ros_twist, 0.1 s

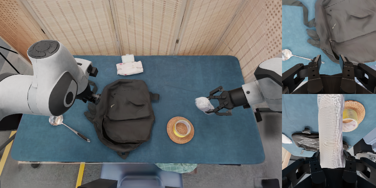R 487 -273 214, -13 77 -63, -97 -24 -9, 45. L 429 249 291, 0 0 -100, -17 -99 0, 40. Camera 216 2 888, 41 5 -91, 10 -99 -1

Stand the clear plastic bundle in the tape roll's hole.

right_twist: {linear: {x: -0.122, y: 0.117, z: 0.011}, angular: {x: 0.80, y: 0.31, z: -0.20}}
right_gripper: {position: 0.005}
left_twist: {linear: {x: 0.000, y: 0.000, z: 0.000}, angular: {x: 0.00, y: 0.00, z: 0.00}}
left_gripper: {position: 0.040}
